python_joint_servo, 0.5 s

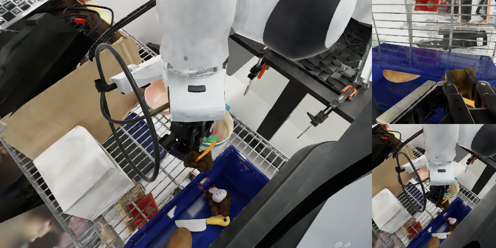R joints -22 52 28 -78 -11 137 -94, 788 19 183, 21 21 -95, -97 -8 -23, 21. Camera 893 129 611, -30 -34 -89, -76 65 0
arm.servo_j([-0.385, 0.914, 0.487, -1.364, -0.190, 2.398, -1.649])
arm.gripper.move(0.021)

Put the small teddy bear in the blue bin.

arm.servo_j([-0.309, 1.095, 0.530, -1.139, -0.115, 2.384, -1.594])
arm.gripper.move(0.000)
